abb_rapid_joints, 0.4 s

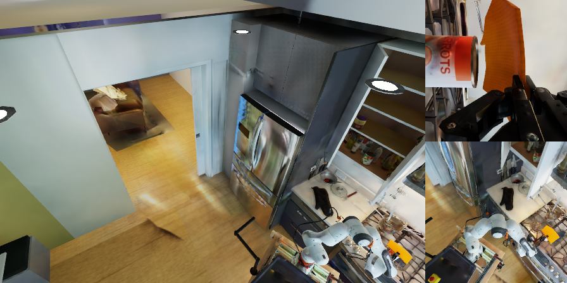R joints -38 32 -21 -123 148 105 -67, 479 -555 210, 91 -42 2, -2 1 100, 8. Camera -1034 161 2027, 58 49 -65, 65 -76 0
MoveAbsJ [-38.4,32.0,-21.2,-123.0,148.5,105.1,-67.0], vmax, fine, tool0;
g_MoveTo 7.9;

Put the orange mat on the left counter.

MoveAbsJ [-36.5,23.3,-21.1,-127.0,141.8,110.7,-65.2], vmax, fine, tool0;
g_MoveTo 0.3;
